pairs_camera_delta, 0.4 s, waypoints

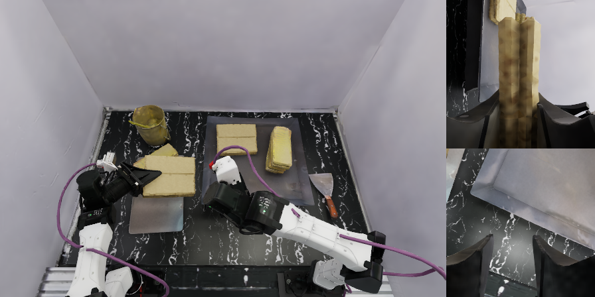R 20 146 774, -21 -22 95, 92 -39 11, 44. L -218 84 826, 63 -52 58, 26 -56 -78, 28. Camera 985, 3 -53 -85

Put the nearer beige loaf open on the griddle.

R: position x=+88 y=-33 z=-11 rotation rx=+4.0 ry=+3.4 rz=+6.0 grip=+10 | L: position x=+47 y=-16 z=+28 rotation rx=+1.5 ry=-4.4 rz=-0.6 grip=-3
